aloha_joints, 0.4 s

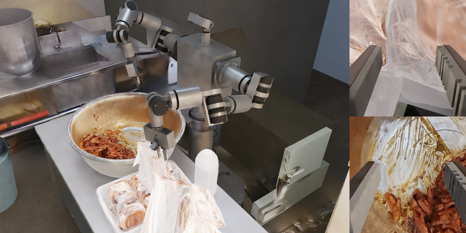R joints 28 79 138 73 -37 68 -105, 329 -195 399, -14 17 -98, 60 80 6, 37. L joints -19 82 39 -28 57 -95 153, 517 361 333, -3 14 -99, 24 -96 -14, 31. Camera 1127 1361 1354, -46 -68 -56, -83 56 0
[-0.333, 1.434, 0.687, -0.486, 0.988, -1.659, 2.663, 0.40, 0.486, 1.376, 2.414, 1.271, -0.651, 1.190, -1.839, 0.47]

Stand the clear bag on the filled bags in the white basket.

[-0.569, 1.228, 0.557, -0.971, 1.084, -1.638, 2.416, 0.39, 0.486, 1.376, 2.414, 1.271, -0.651, 1.190, -1.839, 0.48]
